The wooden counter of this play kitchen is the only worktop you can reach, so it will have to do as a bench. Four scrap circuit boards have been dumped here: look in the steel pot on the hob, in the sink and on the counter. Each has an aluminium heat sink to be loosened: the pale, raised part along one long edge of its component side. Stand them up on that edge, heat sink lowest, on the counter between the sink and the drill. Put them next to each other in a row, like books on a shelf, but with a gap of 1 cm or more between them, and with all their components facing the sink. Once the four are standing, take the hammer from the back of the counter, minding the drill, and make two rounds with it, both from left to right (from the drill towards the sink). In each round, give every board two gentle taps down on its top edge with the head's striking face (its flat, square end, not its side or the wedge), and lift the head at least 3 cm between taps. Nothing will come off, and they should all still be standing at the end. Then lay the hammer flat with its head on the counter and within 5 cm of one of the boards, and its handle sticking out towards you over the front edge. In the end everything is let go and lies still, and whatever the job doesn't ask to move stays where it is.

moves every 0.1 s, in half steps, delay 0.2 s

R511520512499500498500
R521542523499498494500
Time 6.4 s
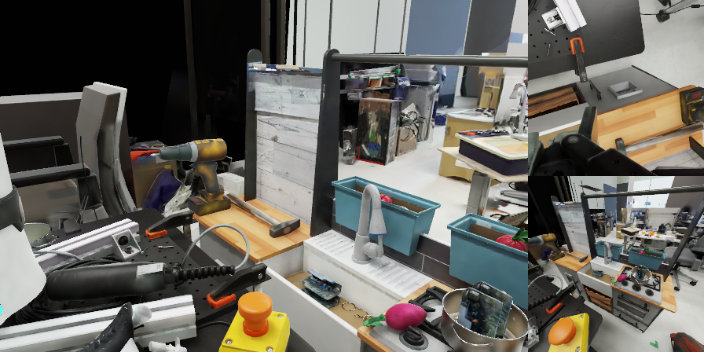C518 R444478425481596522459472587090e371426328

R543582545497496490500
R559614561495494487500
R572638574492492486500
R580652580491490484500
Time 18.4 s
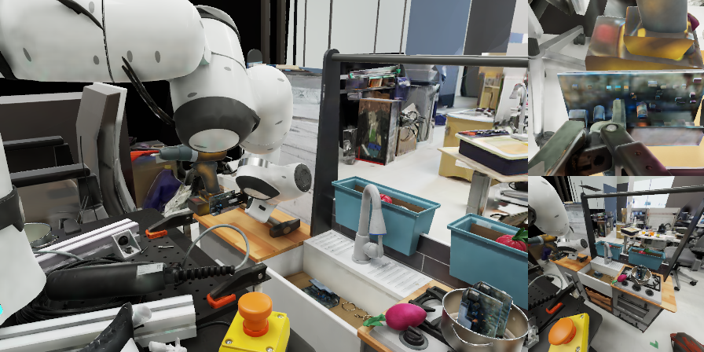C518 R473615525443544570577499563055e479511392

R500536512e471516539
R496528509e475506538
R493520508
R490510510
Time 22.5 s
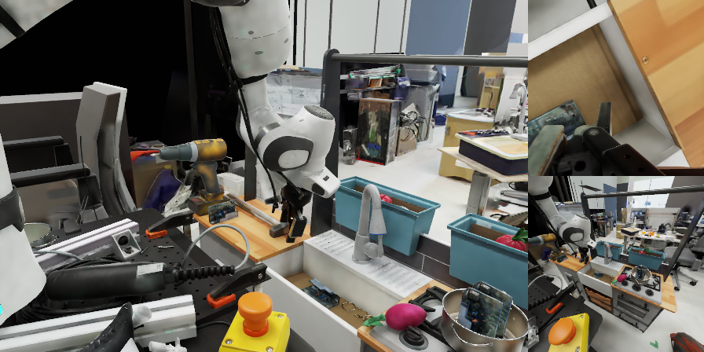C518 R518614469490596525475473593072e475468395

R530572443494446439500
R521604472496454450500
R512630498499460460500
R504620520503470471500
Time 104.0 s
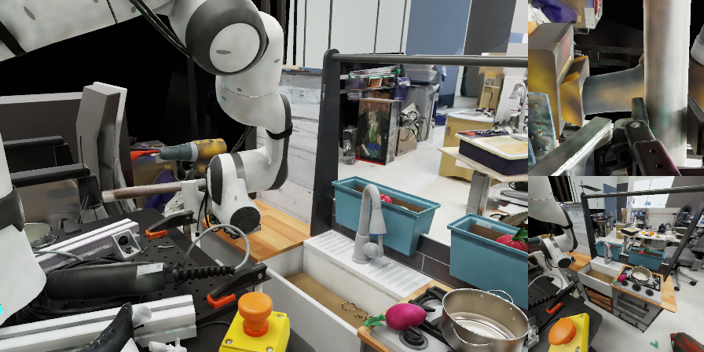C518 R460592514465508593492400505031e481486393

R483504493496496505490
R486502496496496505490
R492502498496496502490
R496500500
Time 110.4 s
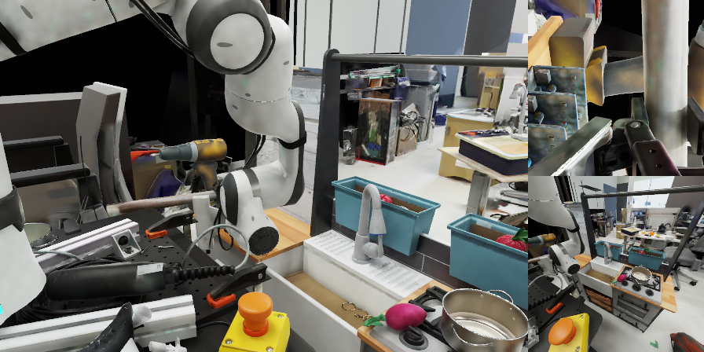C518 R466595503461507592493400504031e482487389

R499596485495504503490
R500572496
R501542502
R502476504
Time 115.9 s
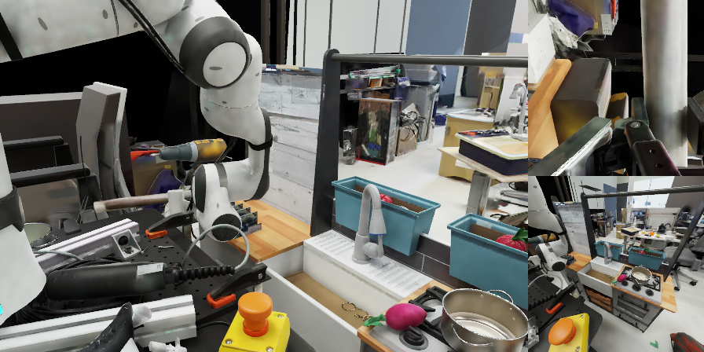C518 R448605523465510593494401509031e473492405

R512416489
R529416461
R540452444
R539484438e514458472
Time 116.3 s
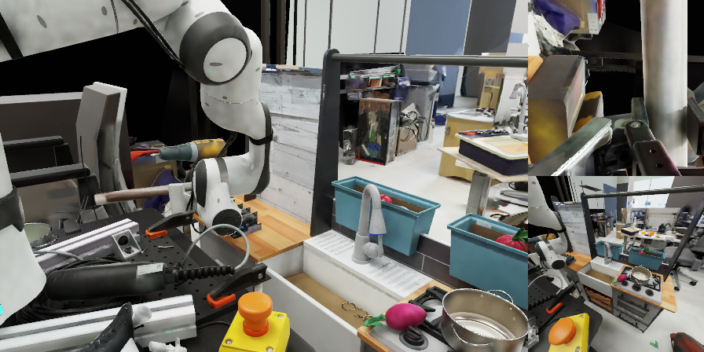C518 R449596525464508593493400506031e474489404

R519538451497496504490e507510492
R500576470498494505490
R488592486500494504490
R486602499503494505490
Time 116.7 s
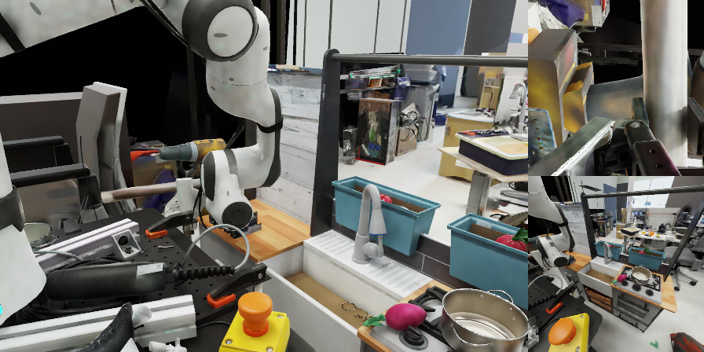C518 R457596517466511593492401509031e476485401

R489578508505494504490
R491552512505494504490
R492478515504494503490
R495426512500494500490
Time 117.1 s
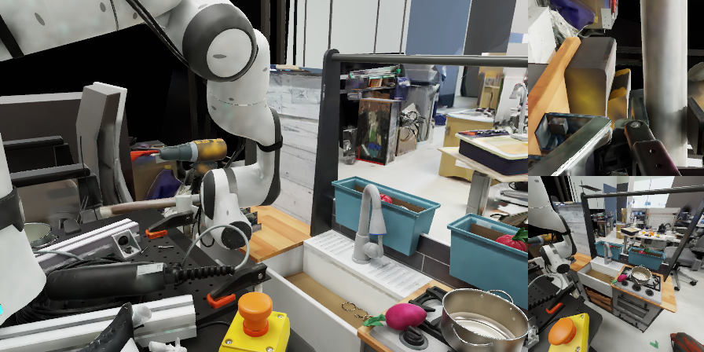C518 R455605515465510593494401508031e476490402

R493414508498494501490
R493412504498494501490
R495484496496496502490
R495554491
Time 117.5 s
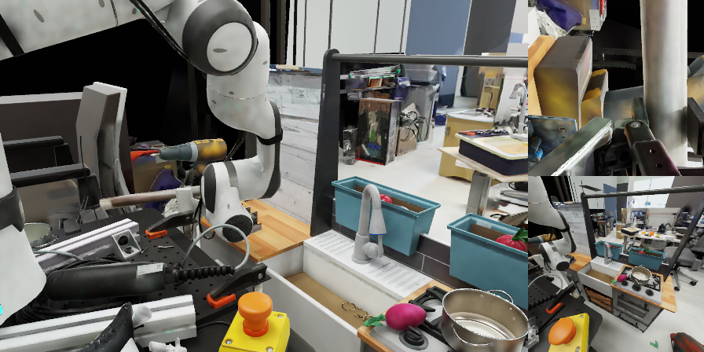C518 R455595518464508593492400506031e476487402

R496598489496500505490
R497618490
R496594502
R496562509
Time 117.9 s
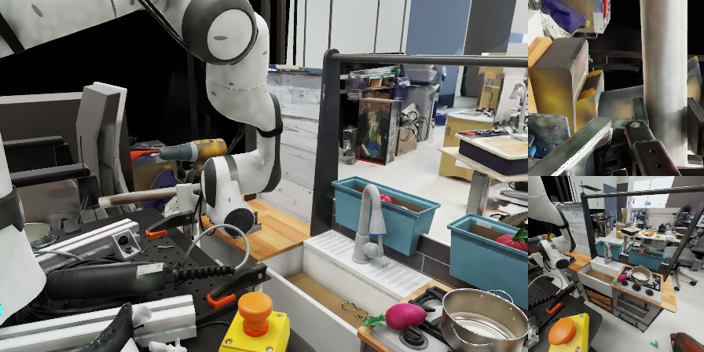C518 R455601515464511593493401509031e476486401

R493480517505496502490
R494428515
R510416493
R526416468e504408477
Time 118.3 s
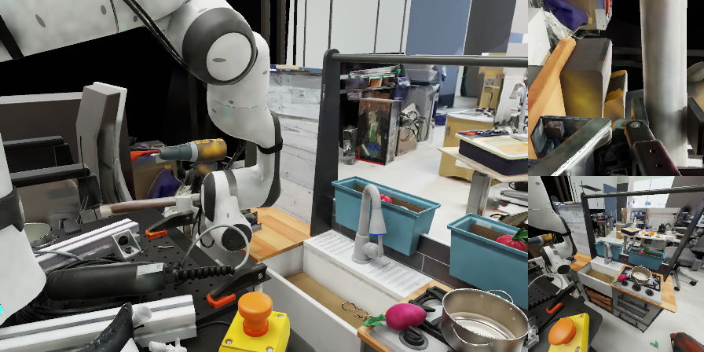C518 R455603516465509593494400507031e476489401

R535450451e507432476
R534482445
R518498458
R502504474500496504490
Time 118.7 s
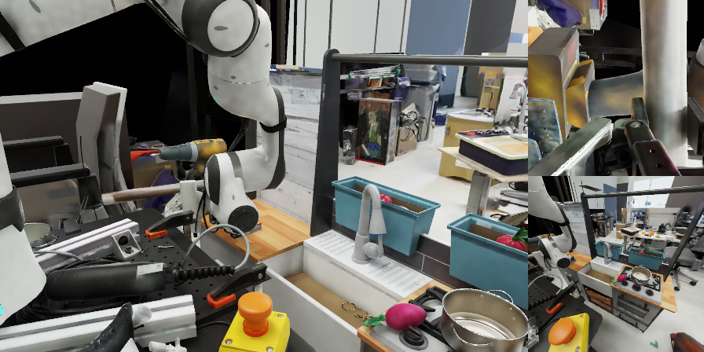C518 R460593513465511593492401508031e476481399

R491502487503494505490
R488498495502492504490
R490496499504492503490
R492496498504494503490
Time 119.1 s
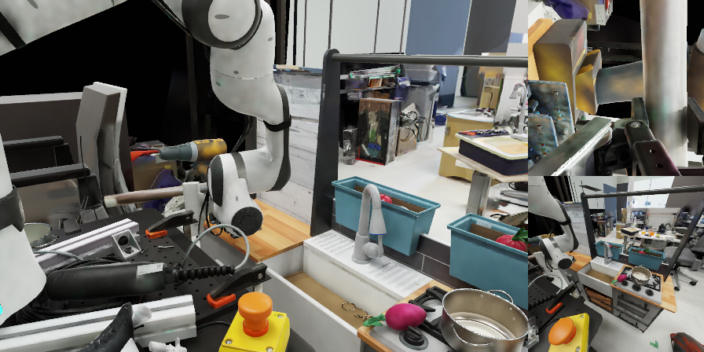C518 R461594510466511593493401509031e477479398

R495498498502496504490
hold
hold
hold
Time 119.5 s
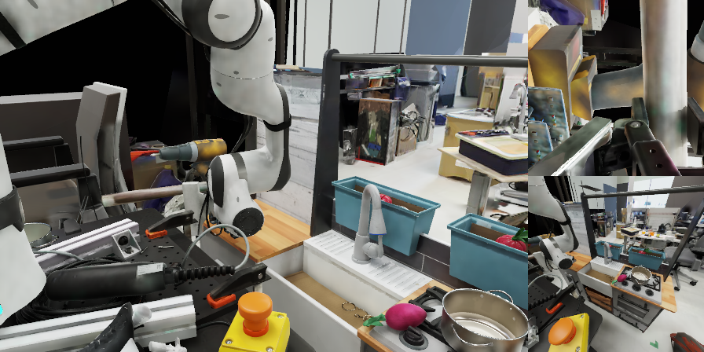C518 R460593509464510593494401508031e477479398

R500502504
R500502504
R500502504
R502502504
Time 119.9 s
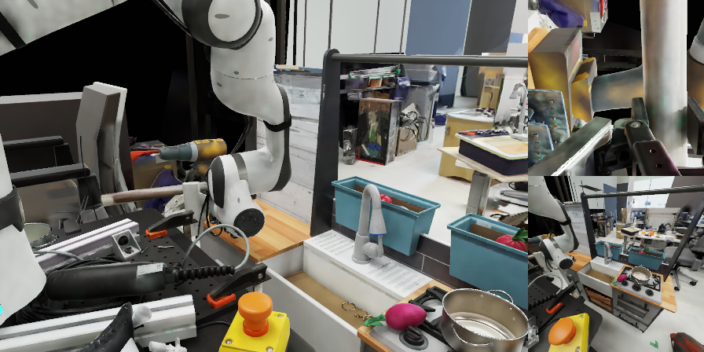C518 R460593509463509592494400508031e477479398

R502502504
R504502503
hold
hold
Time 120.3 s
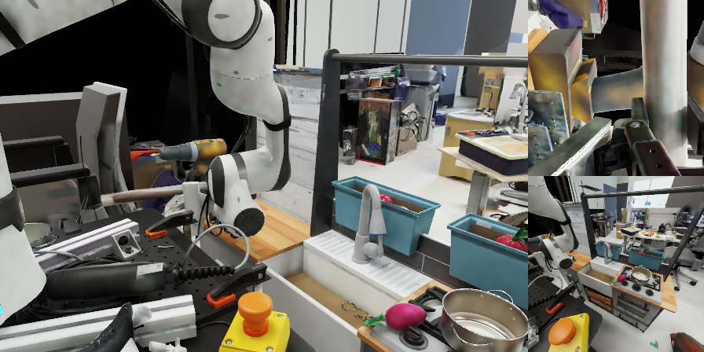C518 R460593510463510592494400508031e477480398

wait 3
R498536501
R498570501
R500592500
R502602499
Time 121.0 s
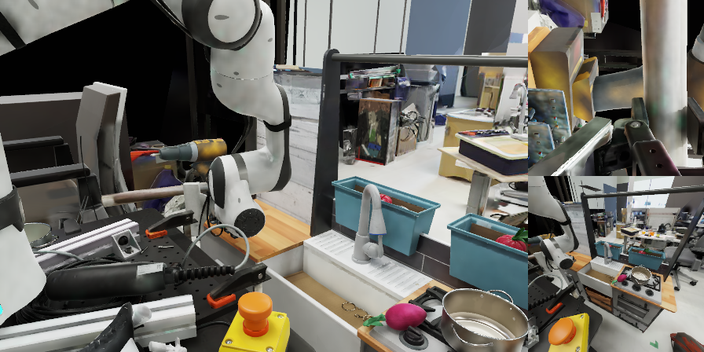C518 R461596509463510592494401509031e477482399

R501574502
R502544504
R504478503
R503426501
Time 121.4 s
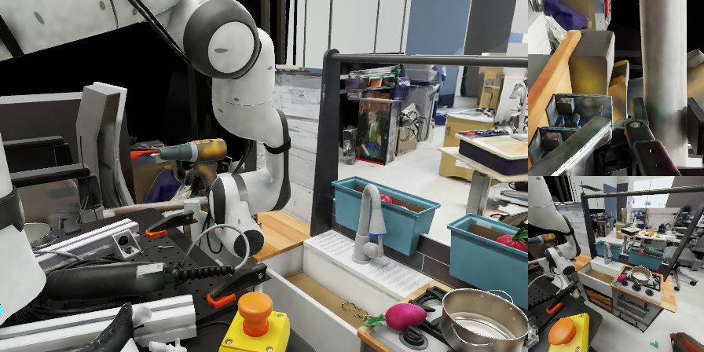C518 R460605510463507593496400506031e477490400

R502412499495500496490
R500406496
R499472489495502498490
R498542483493502499490
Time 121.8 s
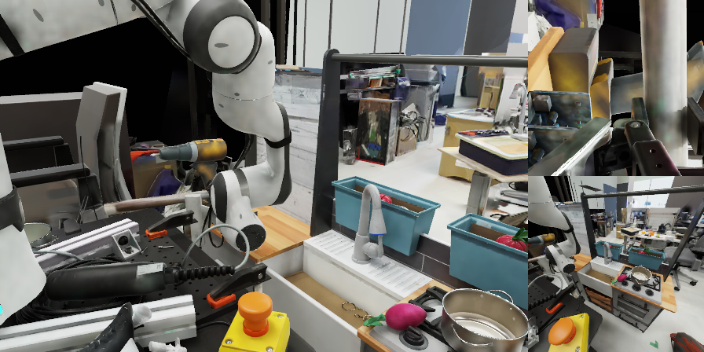C518 R460597512462507592494400505031e477487400

R498584480494504501490
R499604482
R501580493
R501548502
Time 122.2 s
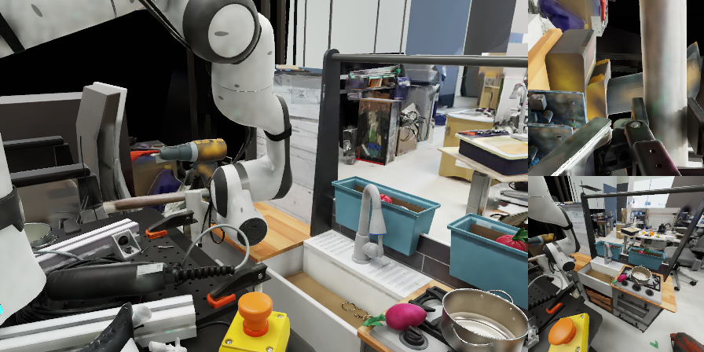C518 R460603509462510592495400508031e477487400

R503480505
R502428504494500494490
R515414478495500496490
R526404452
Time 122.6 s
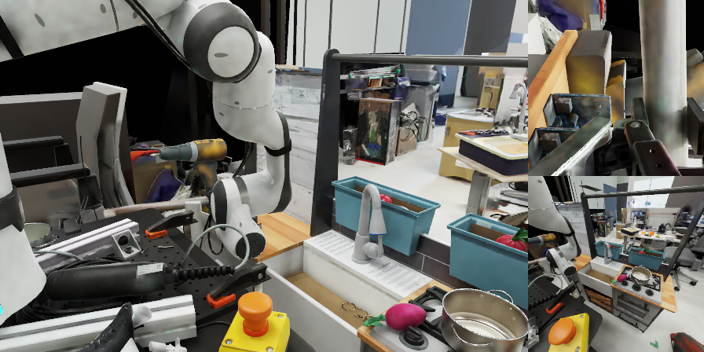C518 R460604510462508592495400506031e477489400

R530430434e508408461
R528458426e511434462
R510510440
R496546459
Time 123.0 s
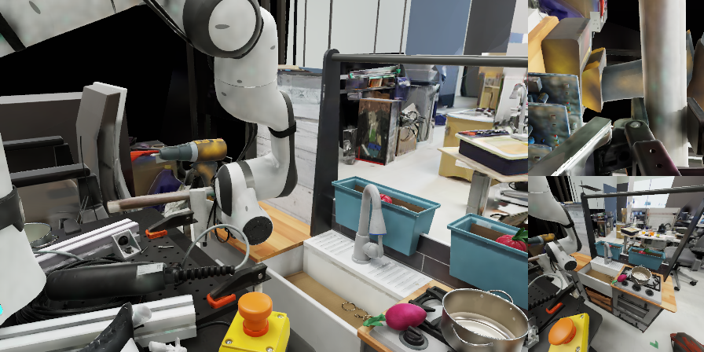C518 R466596506463510592493401508031e477483398

R489566476
R491576487
R494554497
R499528503
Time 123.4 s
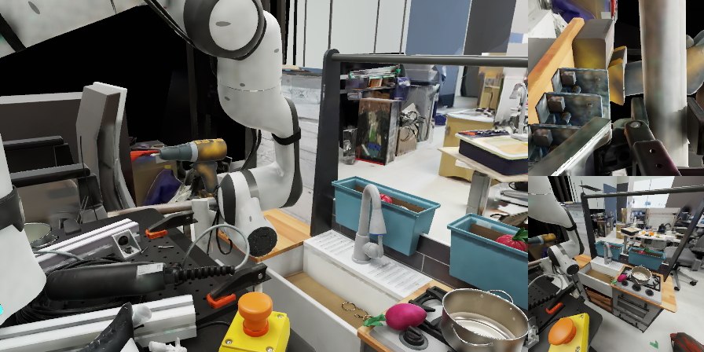C518 R466605500463512592494401510031e478485397

R500478500
R499426498
R498410496495502498490
R497400495
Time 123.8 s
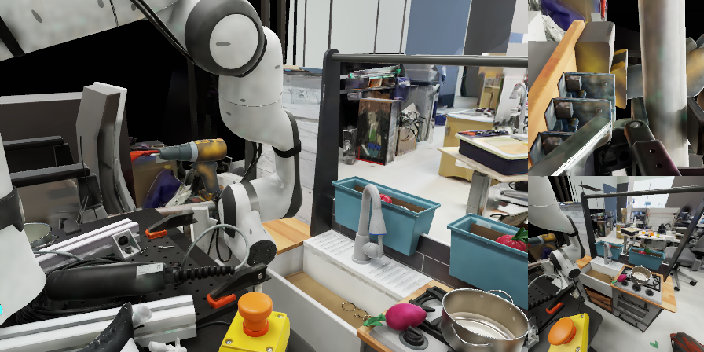C518 R466605502462507592495400506031e478488397

R497460490
R497528486
R497570481496504502490
R498590483
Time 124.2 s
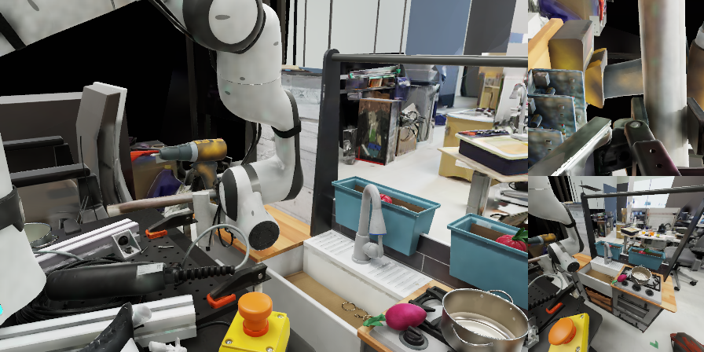C518 R466597503461509592493400507031e478483397

R501568493
R501538502
R503478501
R502426499495502496490
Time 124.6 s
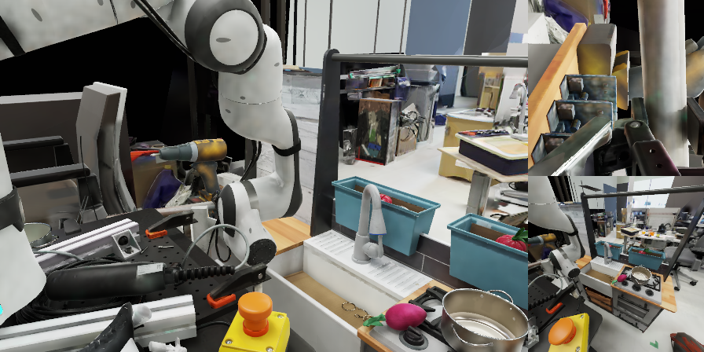C518 R465605501462507592496400506031e479488397

R501410497495502496490
R498400496
R497420490
R497446486496504500490
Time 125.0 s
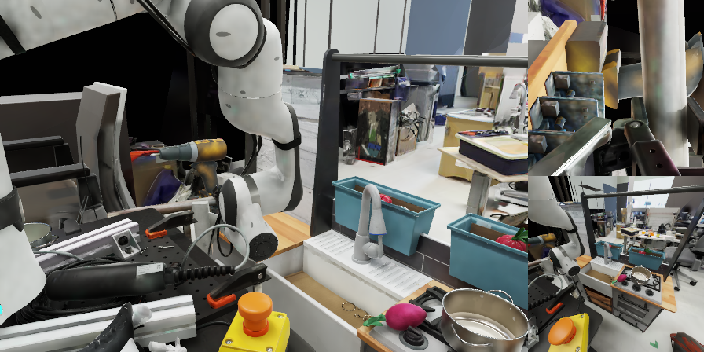C518 R466599503461508592493400506031e478485397

R496466484495506503490
R498478483496506502490
R500480487497506504490
R500478488499506503490
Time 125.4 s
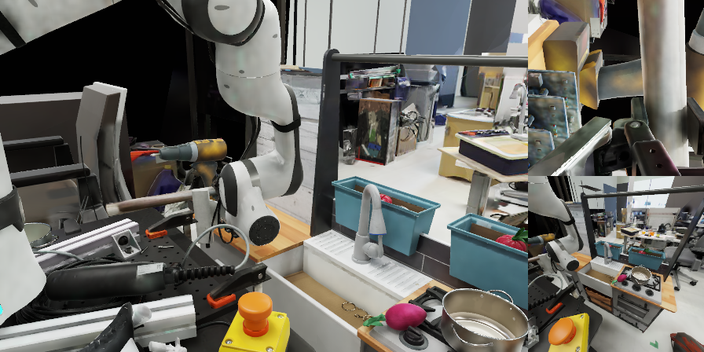C518 R465595502460509591493400507031e478479396

R502478492
R499482494
R498490496
R497496499
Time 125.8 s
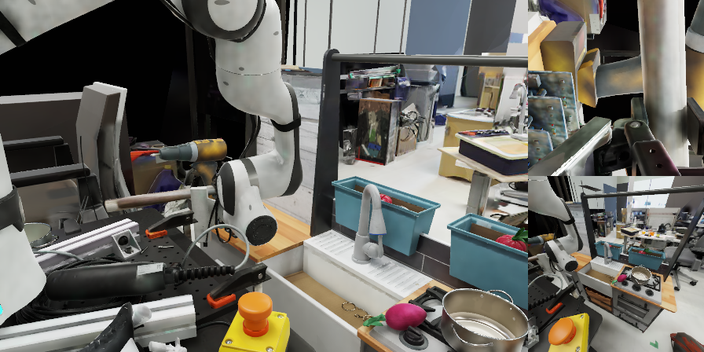C518 R466592501463509592495400508031e478477395

hold
R499504503
R499506503
R501506502
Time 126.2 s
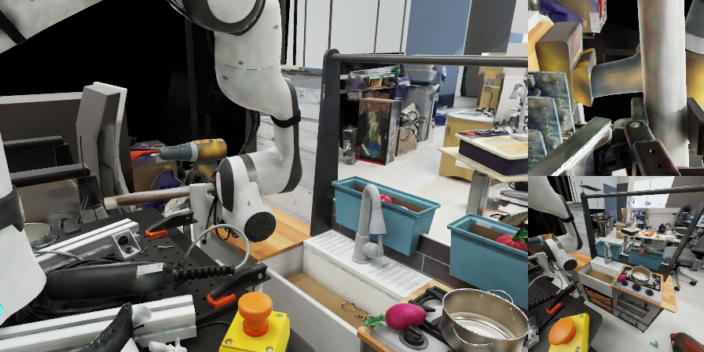C518 R465591501463509592495400508031e478475394

R501504502
R499504503e496502509
R501504502
R499504503
R498504501
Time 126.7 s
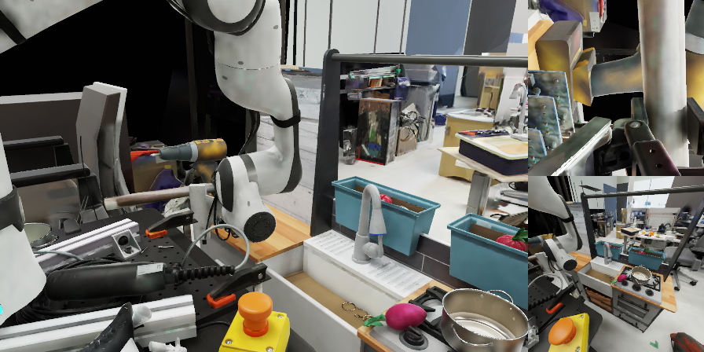C518 R466591501463509593494400508031e478475394

R498504501
hold
hold
R504498503
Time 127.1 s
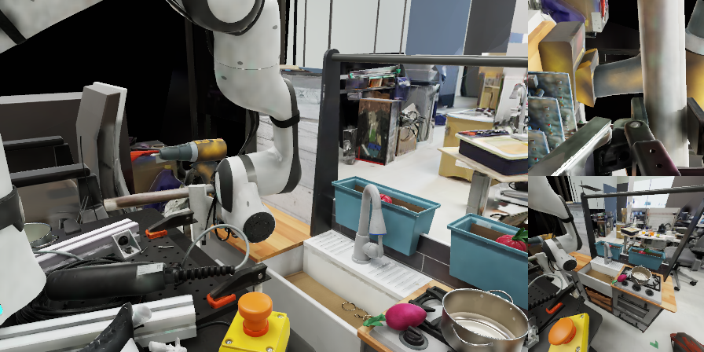C518 R465592501463510592494401508031e478475395

R504498503
R504500503
hold
hold
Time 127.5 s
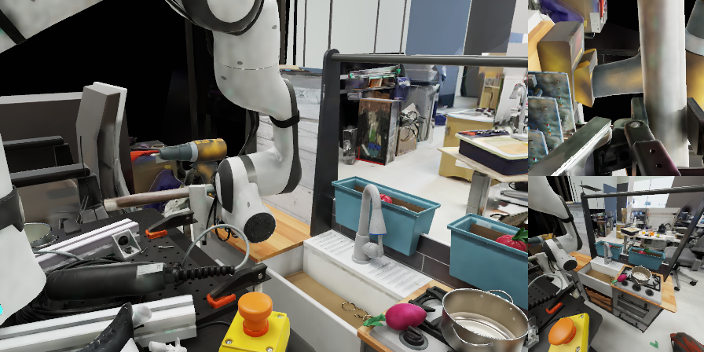C518 R465592501463509592494400507031e477476395

hold
hold
hold
hold
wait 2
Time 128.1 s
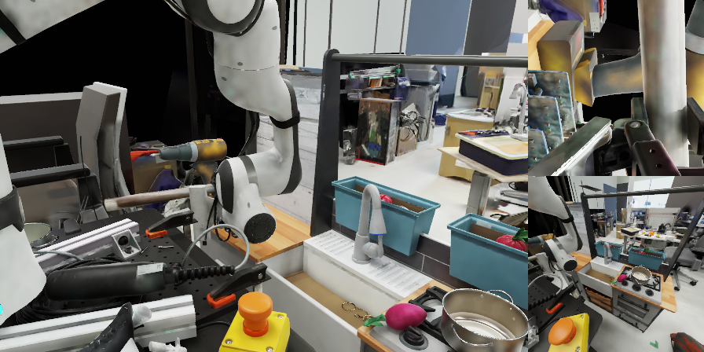C518 R466592501463509592494400507031e477475396

hold
R508500498490502499490
R517502498481504494490
R533506493465506490490
R543504490451506486490
R551498486440506482490
R553492480433506482490
R555490475430506481490
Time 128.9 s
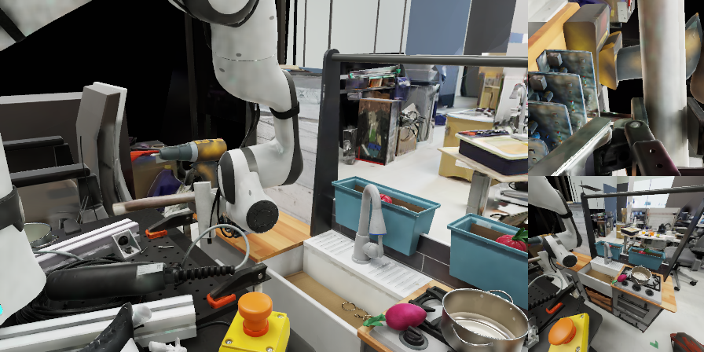C518 R472596502468527591490404525031e474470398

R554492470429508479490
R554498466428506477490
R559504461428504477490
R567508464430504477490
